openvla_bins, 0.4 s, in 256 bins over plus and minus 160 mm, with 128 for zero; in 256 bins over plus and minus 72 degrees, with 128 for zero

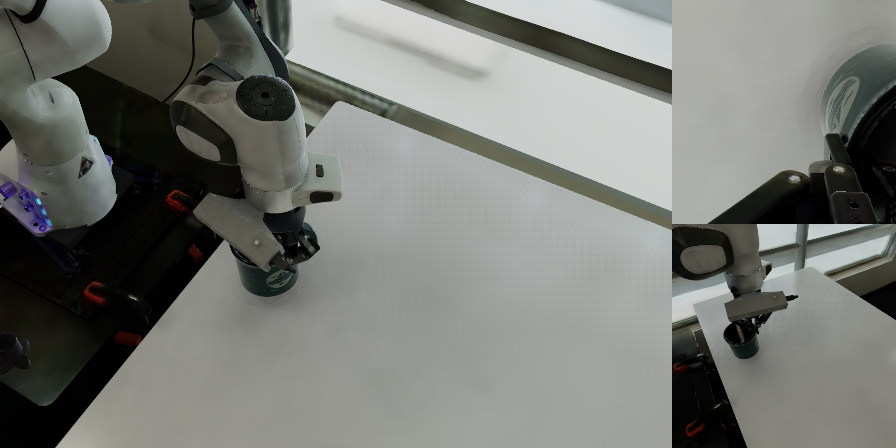R -76 54 1318, 1 60 80, -74 -53 42, 7. Camera 1214, 0 -59 -81

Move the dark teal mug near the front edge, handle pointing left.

126 148 135 128 105 97 0
